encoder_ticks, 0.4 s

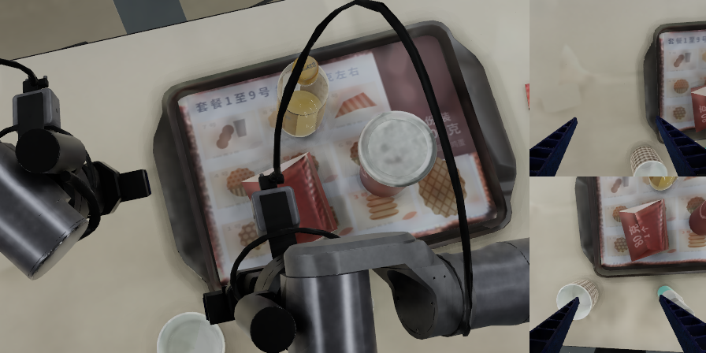R joints -47 -32 56 -132 -37 105 -4, 266 -41 149, 30 12 -95, 1 -99 -12, 103. L joints -44 42 -34 -108 48 95 36, 403 147 151, 27 -8 -96, -1 -100 8, 102. Camera 149 -7 1120, 24 -5 -97, -20 -98 0
1517,1682,2683,544,1629,3243,2007,103,1545,2529,1658,816,2591,3126,2459,102

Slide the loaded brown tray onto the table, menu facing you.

done
